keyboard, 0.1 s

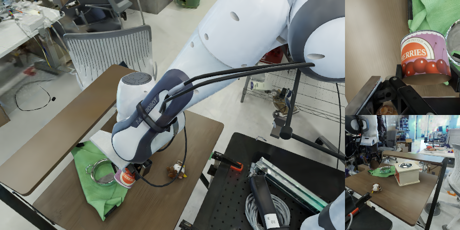R -131 721 423, -15 98 -13, -74 -2 68, 64. Camera 829, 0 74 68, 100 0 0

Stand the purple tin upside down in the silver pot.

> a10 r3 w4 i5 q3 l4 x40
